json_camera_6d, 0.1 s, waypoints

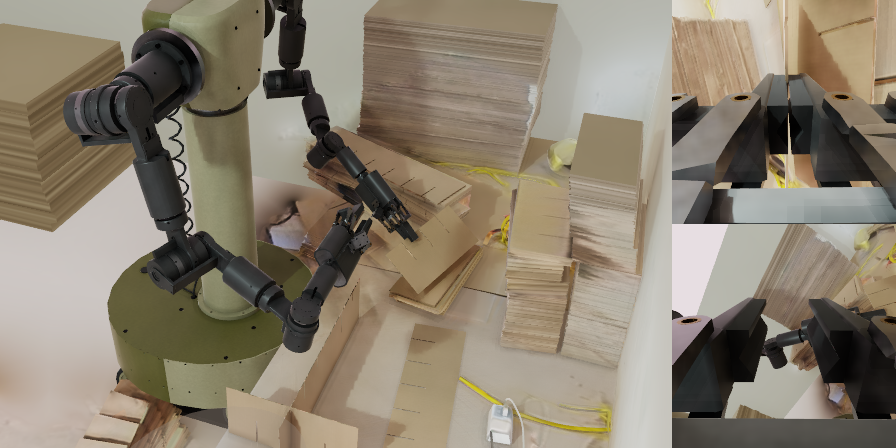R 57 -16 1792, 34 -53 77, 46 81 36, 27. L 202 35 2169, 61 78 -12, -44 47 77, 1. Camera 1388, 0 -83 -56
{"right": {"position": [0.057, -0.016, 1.792], "rotation": [0.817, -0.237, -0.525, 0.464, 0.811, 0.356], "gripper": 0.027}, "left": {"position": [0.202, 0.035, 2.169], "rotation": [-0.658, 0.417, -0.627, -0.437, 0.466, 0.769], "gripper": 0.001}}

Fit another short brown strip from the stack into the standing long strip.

{"right": {"position": [0.058, -0.015, 1.792], "rotation": [0.818, -0.237, -0.525, 0.464, 0.811, 0.356], "gripper": 0.028}, "left": {"position": [0.185, 0.000, 2.107], "rotation": [-0.760, 0.374, -0.531, -0.323, 0.491, 0.809], "gripper": 0.000}}
